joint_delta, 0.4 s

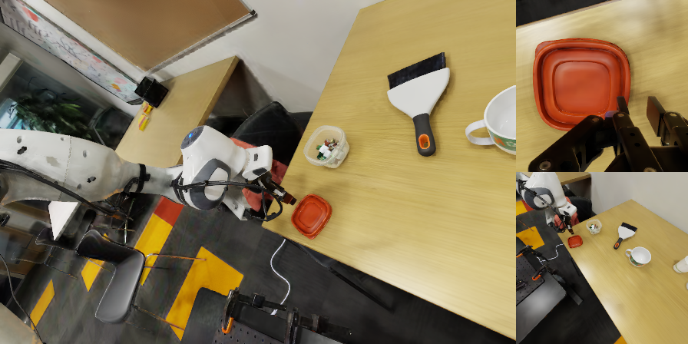R joints 17 29 -13 -135 15 163 18, 494 14 56, -1 -1 -100, 48 88 -1, 25. Camera 239 -514 631, 37 72 -59, 26 -69 -67

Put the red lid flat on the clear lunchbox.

R498494501488526510478501
